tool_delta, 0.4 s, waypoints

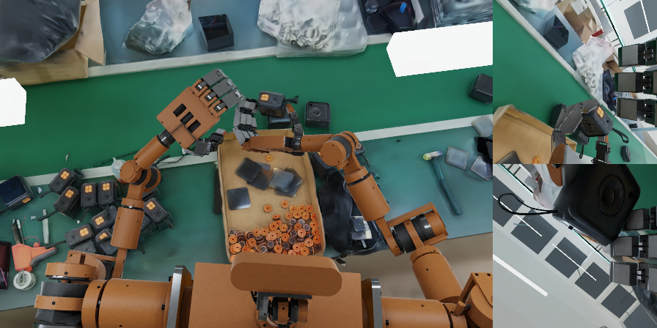R 107 1158 691, 23 -25 94, 95 29 -15, 65, tips -129 -42 141, -181 -131 127, -144 -150 129, -117 -174 118. L -64 1072 600, 15 92 36, 6 -38 92, 78, tips -134 52 134, -172 141 127, -145 168 126, -120 193 114. Camera 1355, 1 92 39, 100 -1 0

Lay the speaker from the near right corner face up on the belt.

R500500500500500500498t500501501i500500501m500500500r500500500 L541468514503499497499t500500500i501499500m501499500r501499500
